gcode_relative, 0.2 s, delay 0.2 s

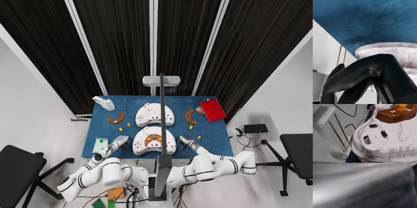R 269 -170 58, -28 63 -72, 94 33 -8, 74, tips -19 82 133, -29 142 144, -35 81 101, -52 80 94, -58 82 63. L 256 206 58, -25 -65 -72, 96 -29 -7, 72, tips 12 79 137, 23 137 149, 29 81 93, 42 77 76, 60 72 74. Camera -174 23 1278, 56 -1 -83, 1 -100 2

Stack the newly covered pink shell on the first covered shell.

T1 G91 G1 X0.1 Y0.1 Z0.4 A0.0 B-0.3 C0.2 S80.2
T2 G91 G1 X-0.1 Y0.3 Z-0.5 A0.0 B0.1 C0.3 S79.8
